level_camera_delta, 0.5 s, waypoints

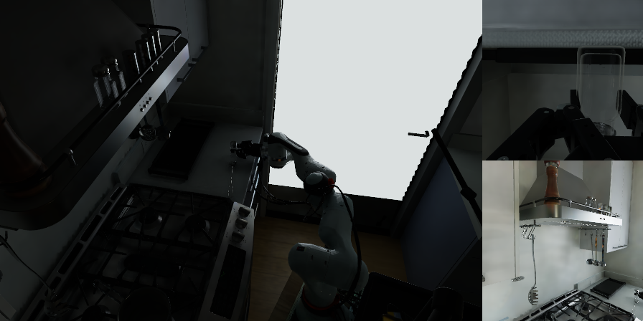R -42 1150 1412, -95 15 29, -29 0 -96, 43. Camera 1205, 0 66 75, 100 0 0

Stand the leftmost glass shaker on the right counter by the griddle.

R507502507500502500539
